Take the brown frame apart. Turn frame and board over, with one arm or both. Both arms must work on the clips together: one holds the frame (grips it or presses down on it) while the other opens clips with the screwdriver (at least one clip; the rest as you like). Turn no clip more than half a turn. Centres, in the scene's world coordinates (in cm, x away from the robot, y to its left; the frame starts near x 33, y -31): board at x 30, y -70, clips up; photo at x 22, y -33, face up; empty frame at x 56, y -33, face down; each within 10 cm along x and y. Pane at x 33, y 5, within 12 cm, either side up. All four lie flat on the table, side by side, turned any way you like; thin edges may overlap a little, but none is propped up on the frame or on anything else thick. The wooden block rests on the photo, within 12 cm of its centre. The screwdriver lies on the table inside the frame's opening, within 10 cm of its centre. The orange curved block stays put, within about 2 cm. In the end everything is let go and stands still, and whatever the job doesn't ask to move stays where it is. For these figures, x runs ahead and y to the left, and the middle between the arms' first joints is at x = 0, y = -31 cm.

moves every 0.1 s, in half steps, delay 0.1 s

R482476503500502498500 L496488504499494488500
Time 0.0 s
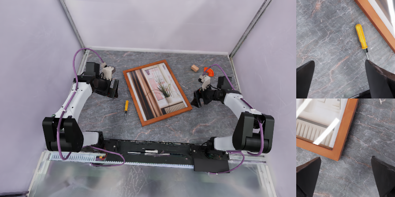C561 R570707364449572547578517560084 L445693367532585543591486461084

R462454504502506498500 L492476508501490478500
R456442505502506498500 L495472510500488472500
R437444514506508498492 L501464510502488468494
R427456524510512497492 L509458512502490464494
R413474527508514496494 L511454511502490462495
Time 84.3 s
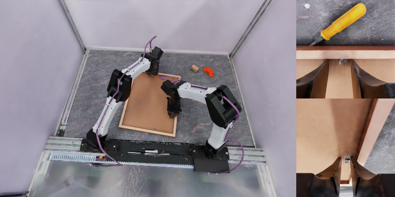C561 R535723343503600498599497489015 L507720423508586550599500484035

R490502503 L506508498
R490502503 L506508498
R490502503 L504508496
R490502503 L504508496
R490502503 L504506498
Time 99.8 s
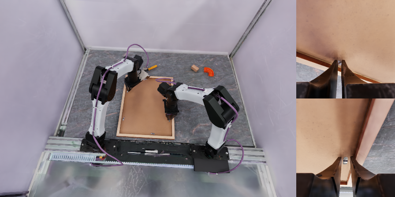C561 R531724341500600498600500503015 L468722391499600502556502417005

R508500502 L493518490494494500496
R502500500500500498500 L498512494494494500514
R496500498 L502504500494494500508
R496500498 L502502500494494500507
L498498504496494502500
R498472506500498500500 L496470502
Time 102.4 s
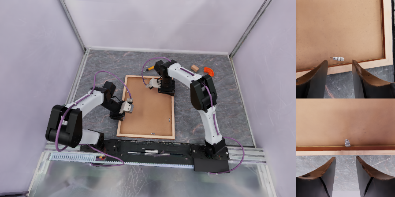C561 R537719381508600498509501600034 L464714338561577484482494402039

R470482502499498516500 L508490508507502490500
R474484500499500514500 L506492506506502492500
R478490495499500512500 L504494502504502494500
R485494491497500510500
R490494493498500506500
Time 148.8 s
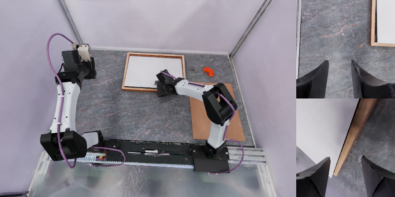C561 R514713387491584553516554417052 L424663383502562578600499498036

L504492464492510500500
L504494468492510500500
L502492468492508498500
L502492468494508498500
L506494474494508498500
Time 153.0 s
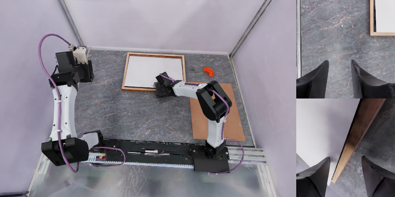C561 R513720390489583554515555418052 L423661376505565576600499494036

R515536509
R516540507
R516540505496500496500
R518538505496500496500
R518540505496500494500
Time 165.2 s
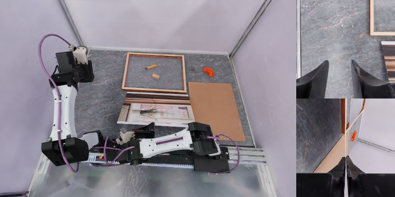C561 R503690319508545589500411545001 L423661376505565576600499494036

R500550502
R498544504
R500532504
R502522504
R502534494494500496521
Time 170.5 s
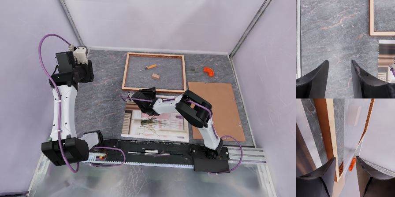C561 R506712384507546589501411546033 L423661376505565576600499494036

R489508513500502498500
R489510515
R491510515
R499510516
R507512518
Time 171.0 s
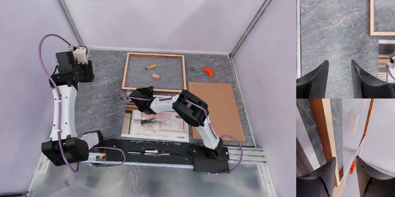C561 R502713387506545589502411545033 L423661376505565576600499494036

R511512519
R511514521
R507512524
R503510524
R502508526502502500500
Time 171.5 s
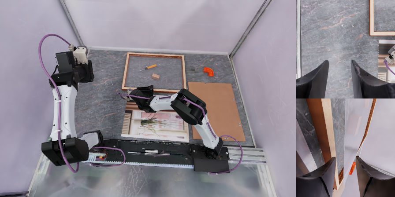C561 R504715390508546589501411546033 L423661376505565576600499494036

R502508526
R502504528510500501500
R504500528516500499500
R506496530522500499500
R510496527526502496500
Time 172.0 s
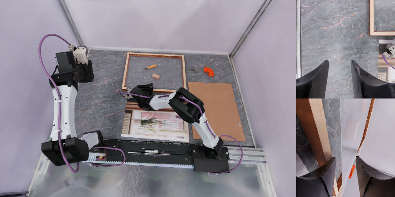C561 R503716395507542590501409542033 L423661376505565576600499494036

R515484521522504497500
R521470513518504495500
R523458509512506495500
R524452505510506495500
R524444505510506497467
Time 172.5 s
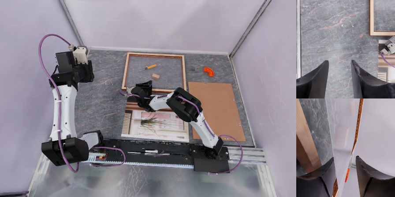C561 R502714399506533594500406533033 L423661376505565576600499494036

R522430507512506499467
R522432507512506501480
R522444503508506500500
R522440499504504496500
R520428495502504494500
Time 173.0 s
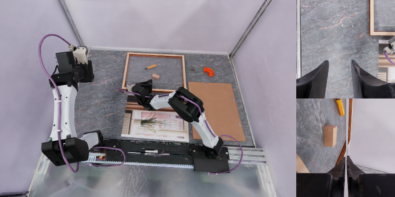C561 R502708401506528596501404528002 L423661376505565576600499494036

R520402493504504494500
R520384493504504496499
R518402495504504496499
R516420497506504500499
R512438499506506502499
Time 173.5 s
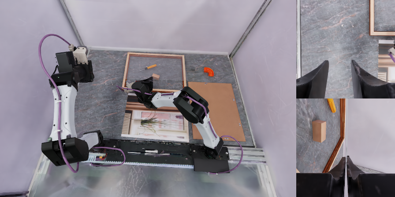C561 R503700400506529595498404529002 L423661376505565576600499494036

R512448499506506502499
R512446499508506504499
R510444499508506506499
R510446501510506505499
R508454502508506506499
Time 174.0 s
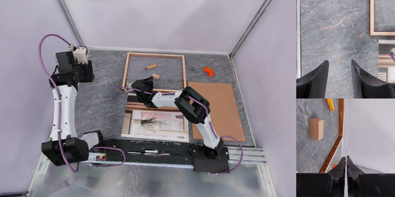C561 R503697400507529595497405530002 L423661376505565576600499494036

R506472502506504504499
R504492502
R502508500
R502512500
R500512500
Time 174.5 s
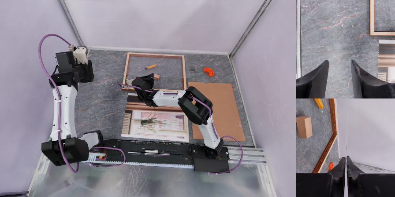C561 R504691400509526596500403526002 L423661376505565576600499494036

R500512500
R500510500
R500512500
R500512500
R500512498
R500514498
R500514498
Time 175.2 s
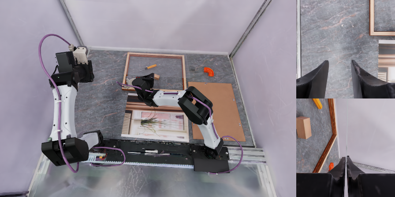C561 R504691400509525596501403525002 L423661376505565576600499494036

R500514498
R500512498
R500512498
R500510500
R498508500
R498506500
R498506500
R483500477498482498500
R467496456498466498500
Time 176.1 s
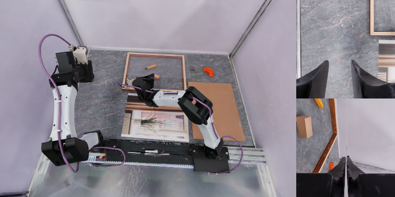C561 R504692400508526596500403526002 L423661376505565576600499494036

R452490441500452500500
R434456436504444506500
R412424443509440517499
R399418450509434519499
R393428452509432519499
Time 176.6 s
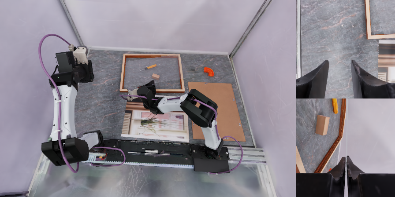C561 R503698391490532594487406530002 L423661376505565576600499494036

R395440452507430518499
R397446450507430516499
R395444448505428516499
R393440448505428518499
R389436449507426518499
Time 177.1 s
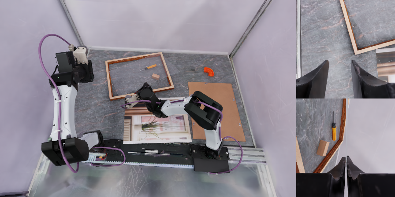C561 R491697385460534585479406528002 L423661376505565576600499494036

R387436455507426520499
R387440459507424520499
R388442467505424520500
R386442471505424520499
R382444477507426518499
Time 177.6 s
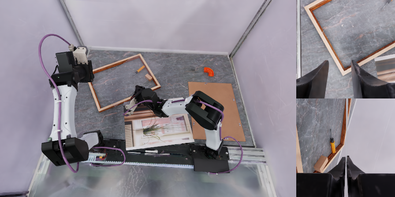C561 R478697380432535565473406522002 L423661376505565576600499494036

R380450477507426518500
R376468473505424514499
R380484475503426510500
R385502481502434508499
R395514488502442506499
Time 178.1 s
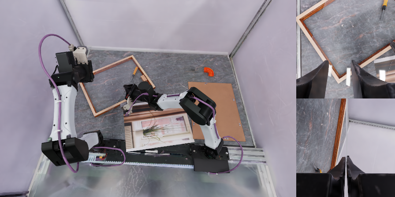C561 R459697379411531535472405512002 L423661376505565576600499494036

R417508487502454506499
R419510487500458504499
R419518487498458502499
R429520488498462500499
R451530483496472500499
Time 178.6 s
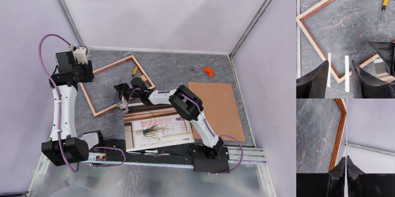C561 R444702381405528515472404504002 L423661376505565576600499494036

R475536477494480498500
R483542477492486496500
R481552479490486497500
R485548479490488495500
R489542481488490495499
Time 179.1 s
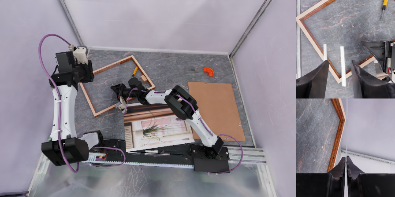C561 R440706382404525510475403498002 L423661376505565576600499494036

R495548480485492479523
R499560482484492463523
R499574482483492449529
R497572486487494443511
R497570484489496443514
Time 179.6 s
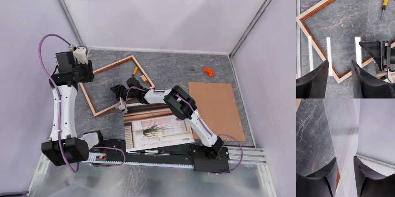C561 R440712382408538508462407501029 L423661376505565576600499494036

R499578478488496441508
R510570467487494453505
R522558461488494467500
R534542462489494479500
R534524468491494487500
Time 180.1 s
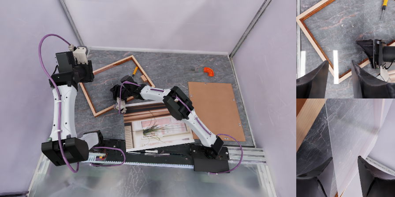C561 R442721382420559507441419503040 L423661376505565576600499494036

R536506472491494490500
R542510471489496491500
R542464473487498491500
R543418477486498493500
R552410491476510493500
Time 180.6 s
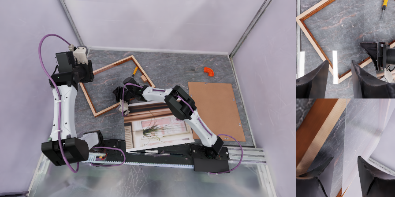C561 R446720380421561507439421502039 L423661376505565576600499494036

R558406505470522500500
R563430510460532502500
R567466512452536503500
R569494510448540501500
R567502508446540501500
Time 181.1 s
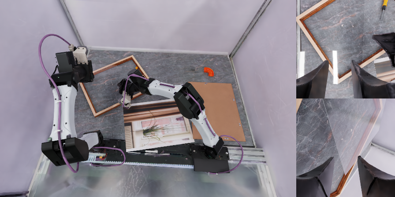C561 R455708386421560512443421520039 L423661376505565576600499494036

R565490508448542503505
R561472512450544505505
R561464514452544507500
R563466514452544507500
R565472512450544505500
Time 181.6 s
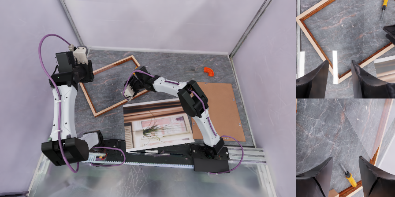C561 R466709392424562518455429555044 L423661376505565576600499494036

R565480510450544503500
R565482508448544503500
R563476510450544505500
R559466513452544507500
R555456517454546509500
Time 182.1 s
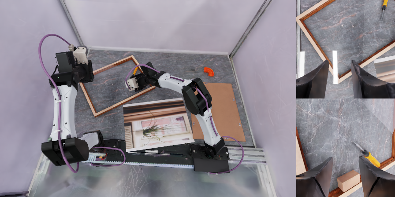C561 R479713397429567521474447581044 L423661376505565576600499494036

R553448519457546511505
R551448519457544511505
R553454517456544509505
R553456517456544509500
R555466515454544507500
